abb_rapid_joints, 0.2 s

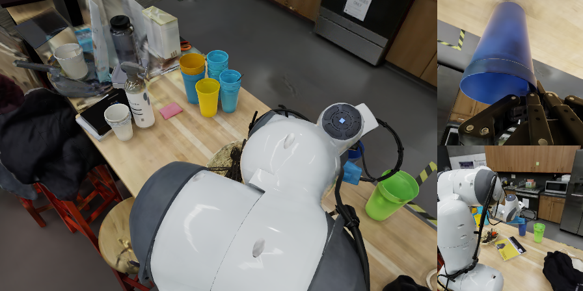R joints 14 -1 1 -138 17 175 -25, 609 147 149, 56 17 -81, -38 92 -7, 5. Camera -2 -39 821, 43 46 -78, 73 -68 0
MoveAbsJ [14.0,-0.6,1.3,-137.9,16.9,174.6,-25.0], vmax, fine, tool0;
g_MoveTo 4.7;

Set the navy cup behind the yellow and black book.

MoveAbsJ [14.4,-1.2,1.3,-140.5,19.8,177.8,-26.5], vmax, fine, tool0;
g_MoveTo 0.3;
